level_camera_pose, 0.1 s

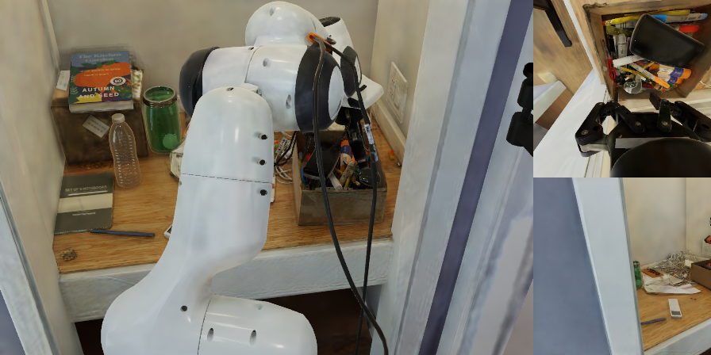R 216 815 1113, 31 95 -1, 1 0 100, 71. Camera 961, 0 62 79, 100 0 0
R554704528531595499501500600071

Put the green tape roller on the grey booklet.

R556708529531595499501500600072
